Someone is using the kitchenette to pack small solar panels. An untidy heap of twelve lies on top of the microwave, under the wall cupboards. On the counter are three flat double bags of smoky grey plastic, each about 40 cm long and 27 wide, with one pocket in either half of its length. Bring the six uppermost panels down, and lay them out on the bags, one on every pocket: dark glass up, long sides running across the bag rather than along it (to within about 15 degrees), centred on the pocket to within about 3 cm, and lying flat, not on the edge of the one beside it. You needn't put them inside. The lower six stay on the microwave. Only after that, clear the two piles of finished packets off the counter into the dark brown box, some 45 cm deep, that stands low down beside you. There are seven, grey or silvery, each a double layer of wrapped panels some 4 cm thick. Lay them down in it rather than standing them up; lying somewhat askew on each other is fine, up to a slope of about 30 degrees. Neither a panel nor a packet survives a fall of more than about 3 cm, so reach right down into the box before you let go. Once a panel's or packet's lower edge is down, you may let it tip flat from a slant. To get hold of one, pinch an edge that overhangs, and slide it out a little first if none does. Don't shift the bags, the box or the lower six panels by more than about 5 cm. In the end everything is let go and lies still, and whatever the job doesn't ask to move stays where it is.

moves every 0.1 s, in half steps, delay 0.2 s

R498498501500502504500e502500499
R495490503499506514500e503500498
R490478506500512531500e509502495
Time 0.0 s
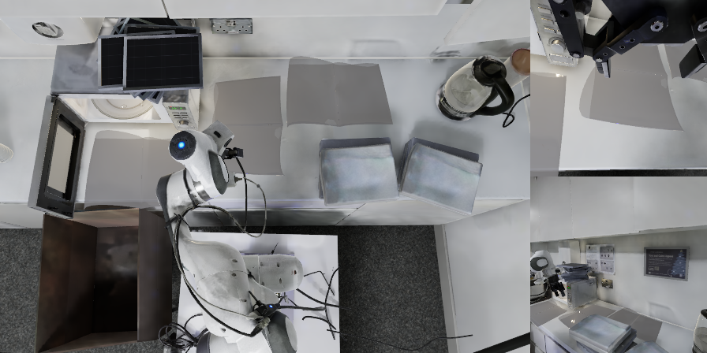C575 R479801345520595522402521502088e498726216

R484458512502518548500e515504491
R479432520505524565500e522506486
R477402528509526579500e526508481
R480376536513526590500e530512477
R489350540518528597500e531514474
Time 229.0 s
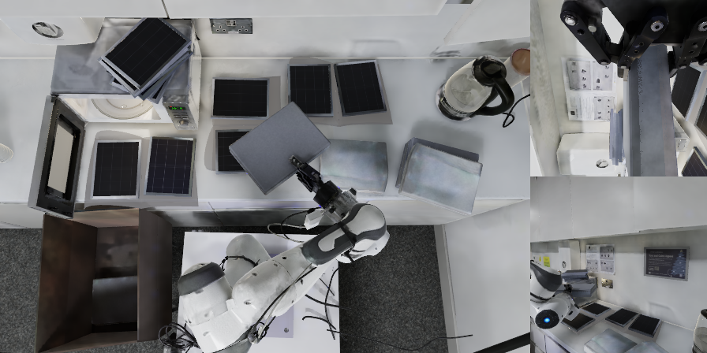C575 R526778335428509569494400506044e481722233

R366524534475426471490e579480517
R355524528477422467490e578480527
R346526520481418462490e576482535
R338526511485414460490e572482547
R330526502490412457490e563484557
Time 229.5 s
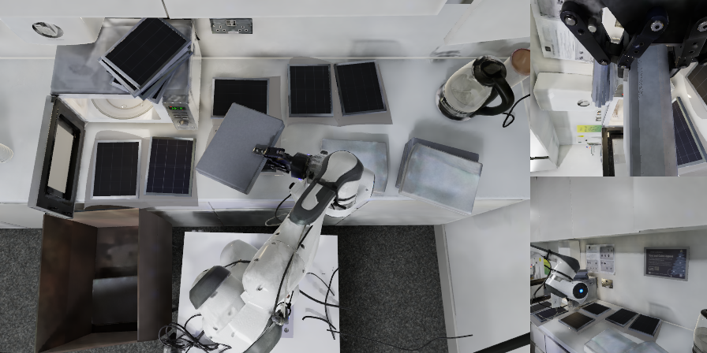C575 R498780341408526528476404511044e493719234

R323526492493410455490e555484567
R318524479499408453490e543488574
R315522464505408455490e529490578
R314520450511406458490e514492580
R315518436517408459490e500494580
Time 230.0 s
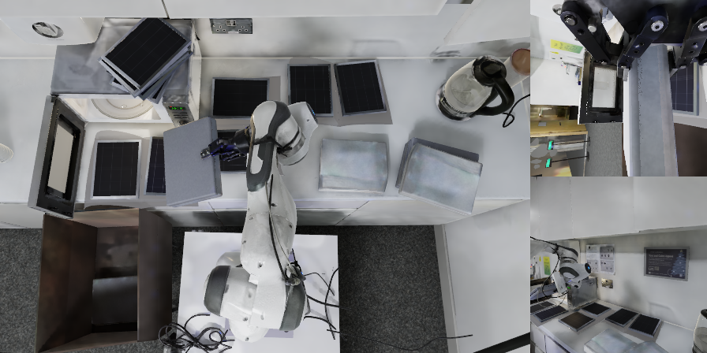C575 R461784336417547472452412494044e502717242

R317514420522408463490e488498576
R323512407527410467490e475500570
R329508394530414472490e465502562
R339506383533418477490e457504552
R351504376534420483490e452506544
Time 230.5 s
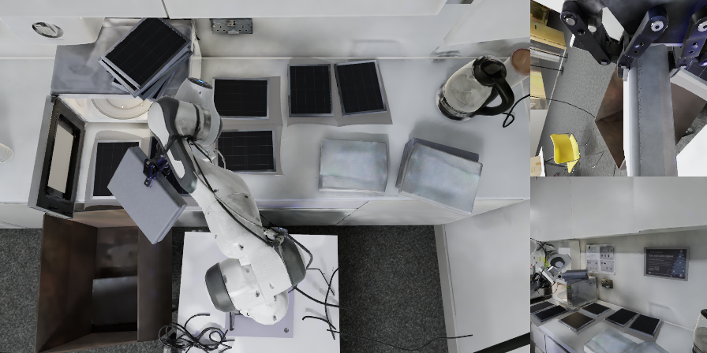C575 R424786316458565437450425456044e502716254

R364502370535424488490e447508535
R375500370532430492490e444508527
R389498373533436496490e444508520
R403496381531442500490e447510514
R417496392528448504490e451510509
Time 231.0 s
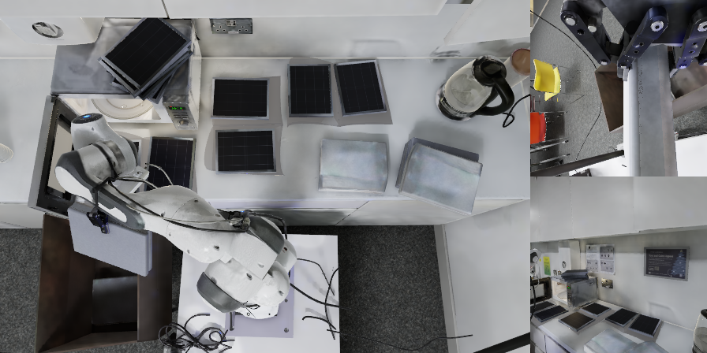C575 R397786284498576435475437426044e494717259

R428494406526456505490e457508503
R440494426523464507490e463508501
R450496449521472508490e471506502
R460496478517482508490e478506502
R468498501514490508490e486504504
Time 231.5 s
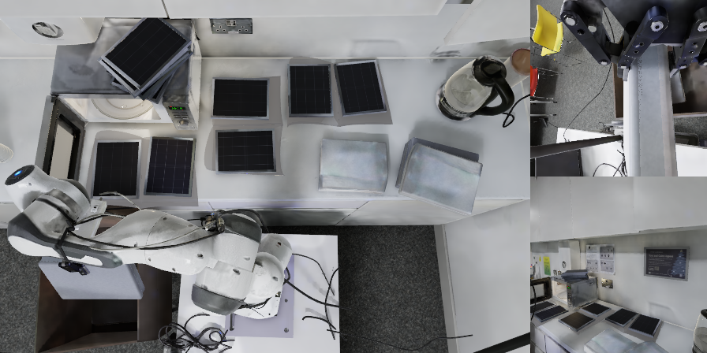C575 R386785259517582446499445417044e487718259

R473498517514496508490
R476500522513498506490
R478500521513498506490
R479498520511498507490
R479498520511498507490
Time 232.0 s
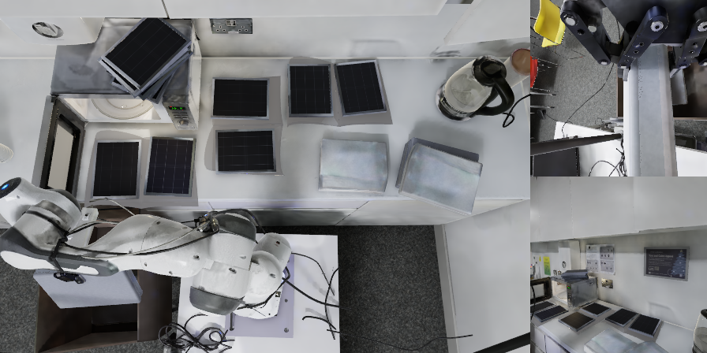C575 R384785255520583448503446416044e485719259

R481498514510498508490
R486498508508498505490
R493500504
hold
hold
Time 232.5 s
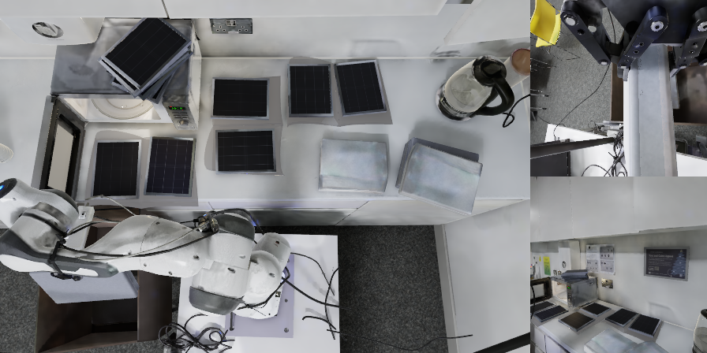C575 R382784257518586452505451413044e485719259

hold
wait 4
R484518482
R468534463
R454550448
R448560438
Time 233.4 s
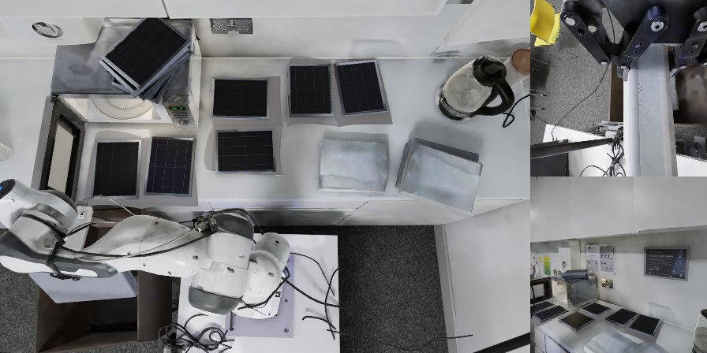C575 R380785257517587453506451413044e484719259

R445564438
R447562441
R446560444
R448558445502502499490
R445554445
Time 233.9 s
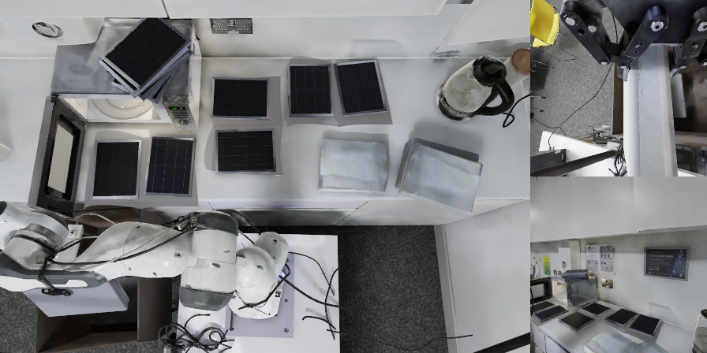C575 R371796246517587453506451413044e477721261

R453562451
R459572457
R469574465
R481580477
R491586485
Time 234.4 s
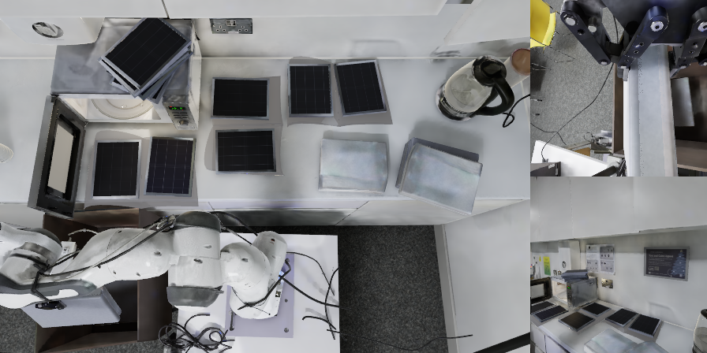C575 R362809237517587454505452412044e468725262

R500590488
R508596490
R513598490
R517596489
R517596489
